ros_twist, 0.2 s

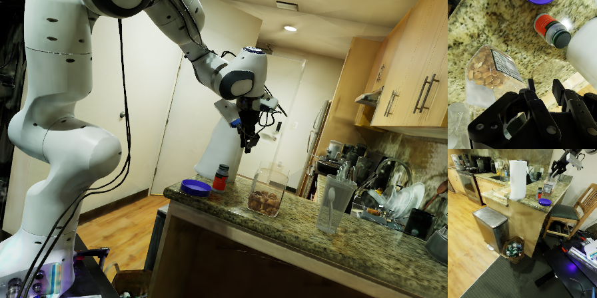R 587 10 206, 47 19 -86, 23 92 33, 32. Camera -205 -668 351, 70 69 -16, 71 -66 26

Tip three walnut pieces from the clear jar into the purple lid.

twist: {linear: {x: 0.118, y: -0.040, z: 0.003}, angular: {x: -0.43, y: -0.06, z: 0.08}}
gripper: {position: 0.032}
